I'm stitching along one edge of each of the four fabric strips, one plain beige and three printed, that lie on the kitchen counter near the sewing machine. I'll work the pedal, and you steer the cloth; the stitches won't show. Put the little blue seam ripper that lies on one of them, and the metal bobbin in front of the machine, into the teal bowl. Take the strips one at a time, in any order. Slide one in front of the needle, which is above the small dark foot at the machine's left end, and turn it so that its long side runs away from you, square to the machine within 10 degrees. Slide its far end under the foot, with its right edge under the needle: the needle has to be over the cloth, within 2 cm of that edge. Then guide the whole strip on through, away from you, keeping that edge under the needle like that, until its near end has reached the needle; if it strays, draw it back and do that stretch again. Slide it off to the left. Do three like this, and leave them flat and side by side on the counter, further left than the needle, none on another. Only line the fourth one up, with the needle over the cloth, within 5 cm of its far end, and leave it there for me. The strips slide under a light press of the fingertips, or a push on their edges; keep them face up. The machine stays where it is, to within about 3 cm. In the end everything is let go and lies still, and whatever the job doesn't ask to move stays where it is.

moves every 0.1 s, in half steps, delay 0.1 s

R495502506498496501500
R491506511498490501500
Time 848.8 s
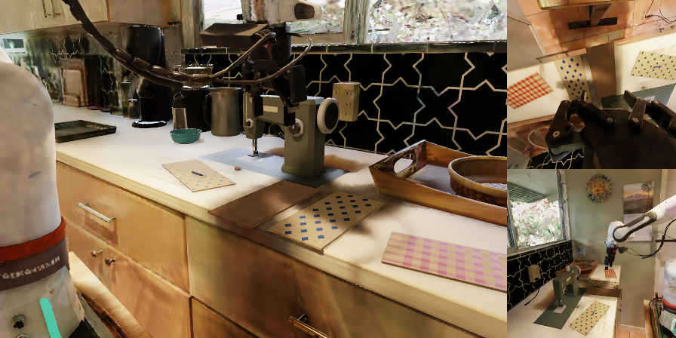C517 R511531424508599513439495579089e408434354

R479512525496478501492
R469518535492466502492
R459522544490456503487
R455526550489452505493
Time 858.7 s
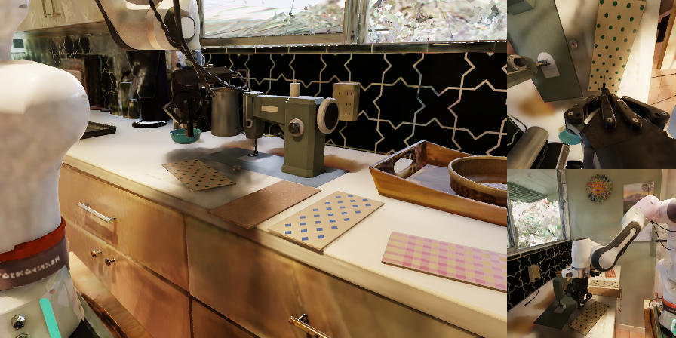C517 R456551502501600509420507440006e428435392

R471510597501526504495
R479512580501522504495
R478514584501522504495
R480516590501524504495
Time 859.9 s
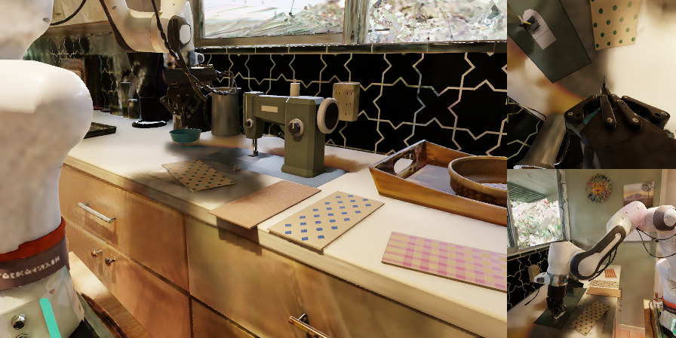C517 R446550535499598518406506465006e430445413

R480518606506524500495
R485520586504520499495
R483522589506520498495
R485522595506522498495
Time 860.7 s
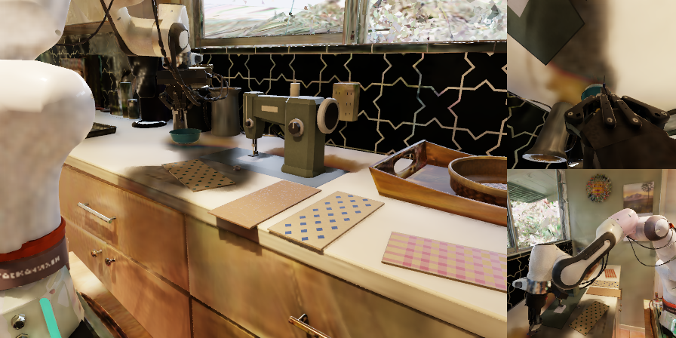C517 R439550557499597525402503482006e430455426

R485522601504524499495
R487522581501520498495
R487524575501518498495
R491524567499516496495
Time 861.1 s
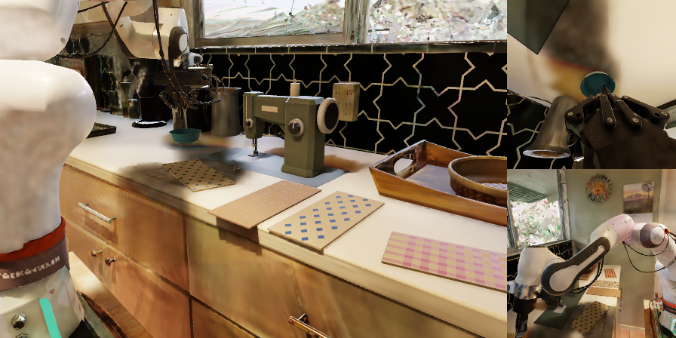C517 R436550569498596529400501491006e429462433

R492524563499516496495
R494524556499516496495
R494524550498514494495
R496524541498512494495
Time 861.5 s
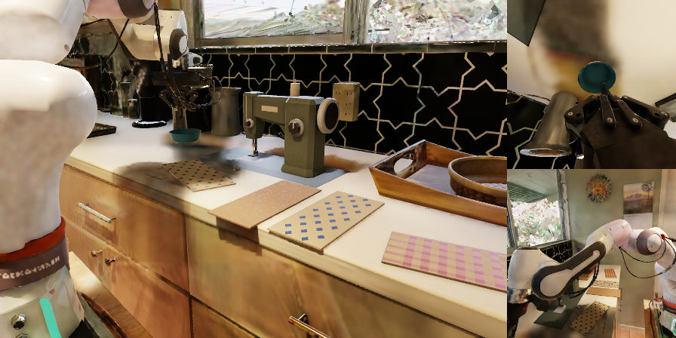C517 R435550576498595531400499497006e428468438

R497528532498510494495
R497534526498508492495
R500538519496508493495
R499540517496508493495
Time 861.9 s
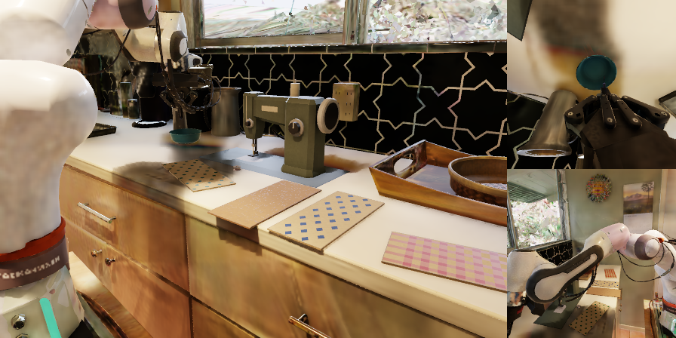C517 R434551580499595532400499499006e428473440

R498538515496506493495
R499532511496506493495
R500526508496506493495
R500522506496506493495
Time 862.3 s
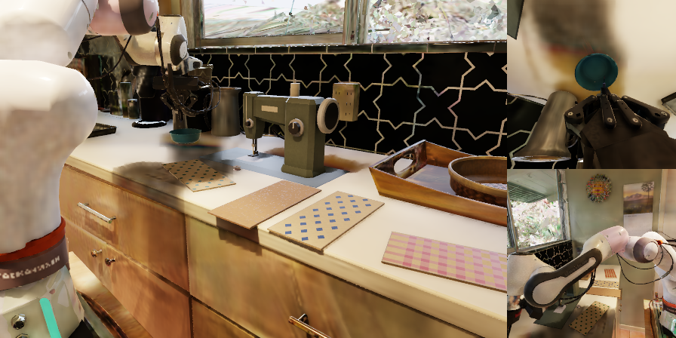C517 R434553582499595532400498500006e428475442

R501522504496504493495
R501522502496504493495
R499520502496504493495
R499514502
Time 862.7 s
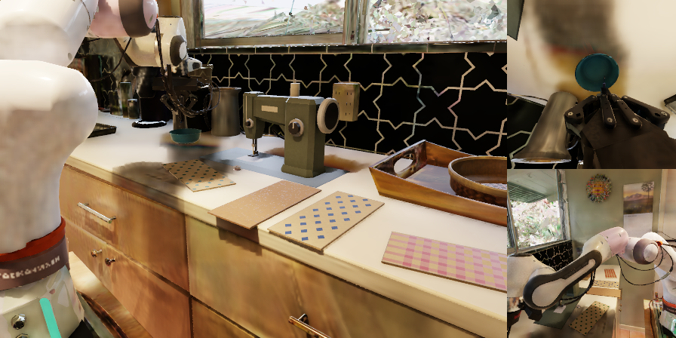C517 R434555582501595531400500502006e427476443

R501506504
R502500501
R504498501
R504498499
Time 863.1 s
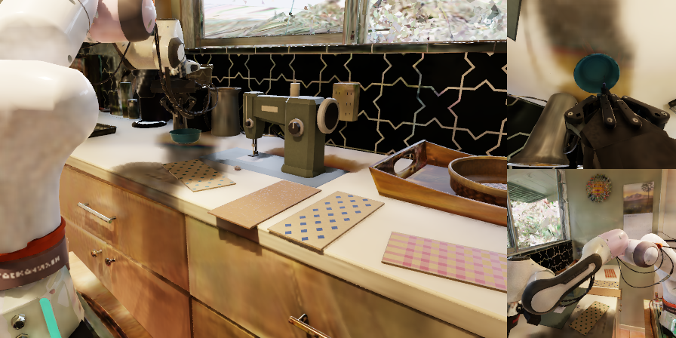C517 R434556582503595530400502503006e426478444

hold
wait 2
R501510491
R504518484
R506532477
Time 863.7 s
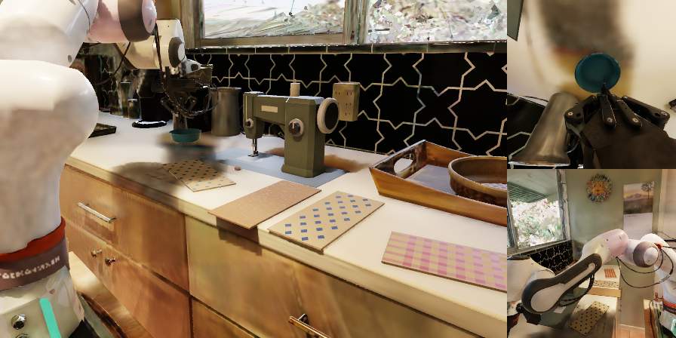C517 R434556582503595530400502503006e426479444

R506542473
R504532478
R502528480
R501522483
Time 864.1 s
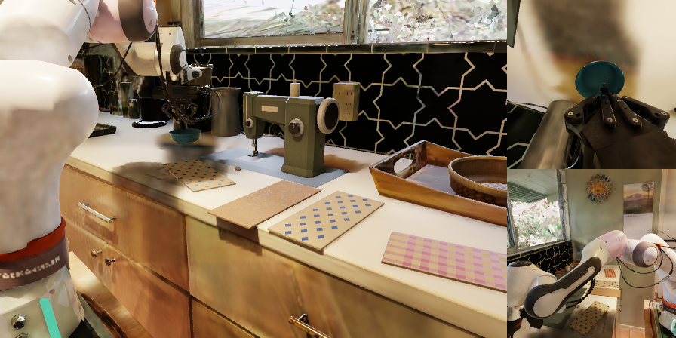C517 R435562580503596529400502503006e427479444

R500518485
R500516485
R500514487
R499514490
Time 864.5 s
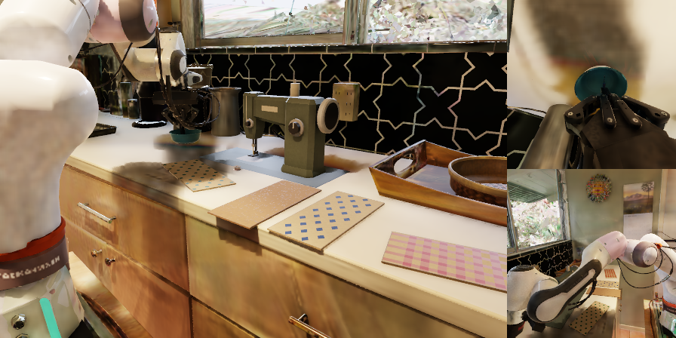C517 R435566579503596528400502503006e427479444

R500514492
R500514492504498501495
R498510494506498500495
R499506496506498500495
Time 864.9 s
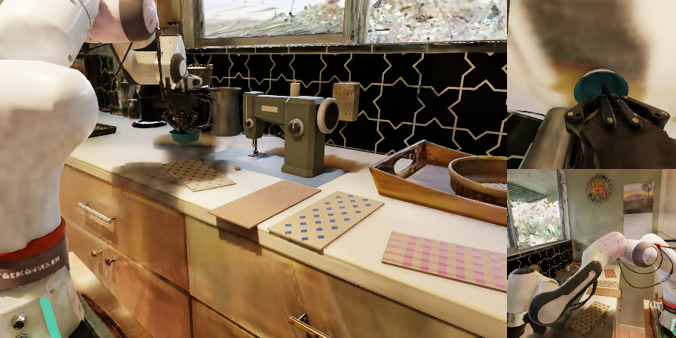C517 R435568578503596528400502503006e427479444

R499502496504498501519
R499498496504498501519
R499498496504498501517
R499498496504498501508
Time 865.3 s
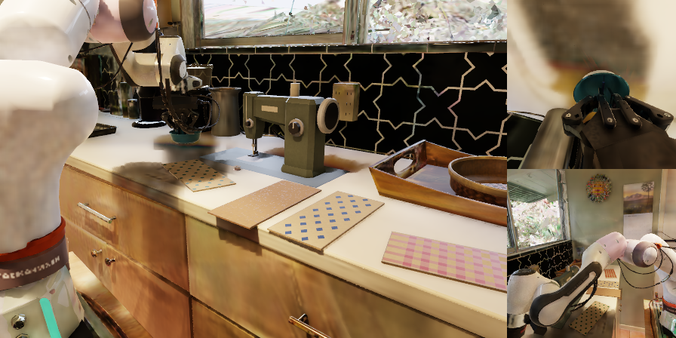C517 R435569578503596529400502503020e427479444

R500498494
R500496492
R498492492
R498492494
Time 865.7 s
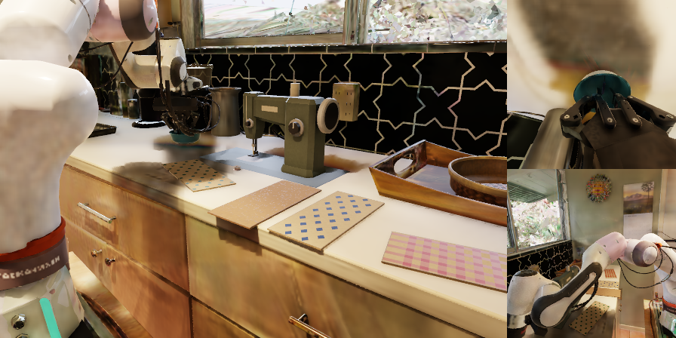C517 R435570578503595531400502504025e427478443

R499494496
hold
hold
hold
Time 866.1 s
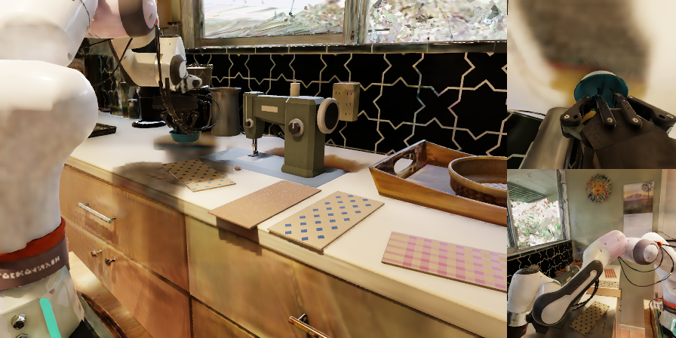C517 R435568578503595531400502503025e427476442

R499504502
hold
hold
hold
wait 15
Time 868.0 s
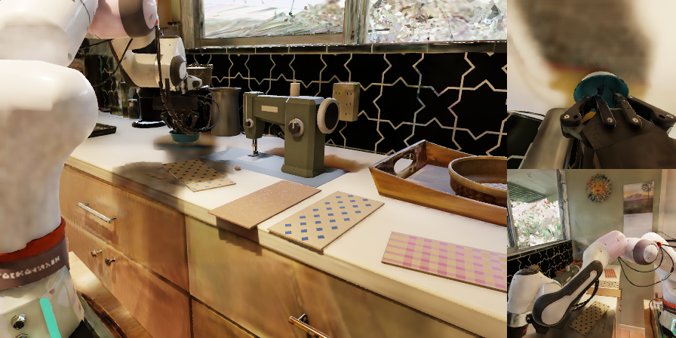C517 R435569578503595531400502503025e427477443

hold
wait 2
R499484498
R499470498
R504438484
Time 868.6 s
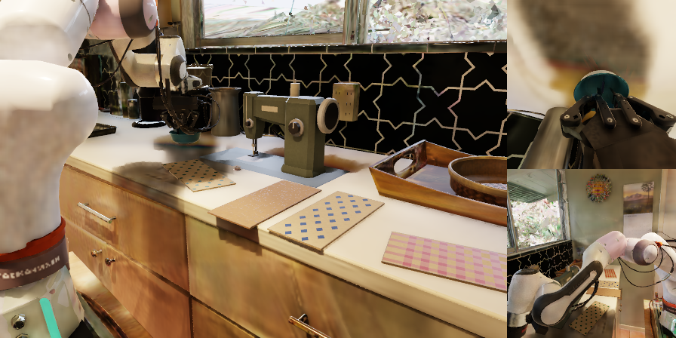C517 R435568578503595531400502503025e427477443

R506412467496500501500
R513420433490502501500
R520436402486504502500
R525460377482504503500
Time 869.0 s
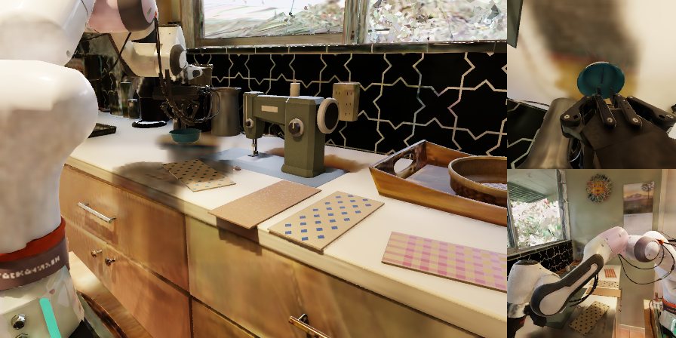C517 R436559578503594533400502503025e427473440

R519480392484504503500
R517490384485504505506
R515494378485504505506
R518496367485504505500
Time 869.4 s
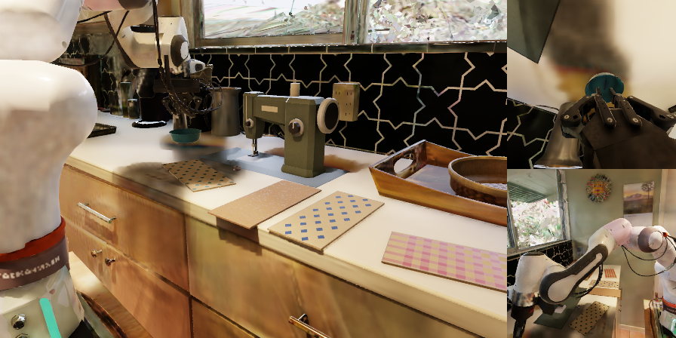C517 R440556568503596528400502505028e429464434

R513494387489502504500
R515490385489502504500
R516490382489502505500
R518492373489504505500
